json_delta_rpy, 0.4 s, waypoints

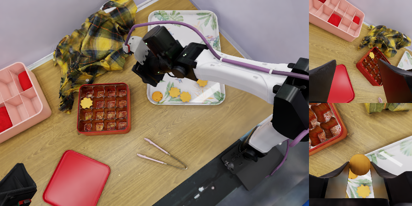R 417 -154 109, 55 36 -75, 55 -84 0, 41. L 306 280 290, 96 3 -27, 17 -85 50, 84. Camera 150 -5 752, 24 -16 -96, -58 -82 -1

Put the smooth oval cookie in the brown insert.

{"right": {"position": {"x": -2.0, "y": 163.8, "z": 19.9}, "rotation": {"roll": 1.5, "pitch": -1.7, "yaw": 19.5}, "grip": 0.35}, "left": {"position": {"x": 0.0, "y": 0.0, "z": 0.1}, "rotation": {"roll": 0.0, "pitch": -0.1, "yaw": 0.0}}}
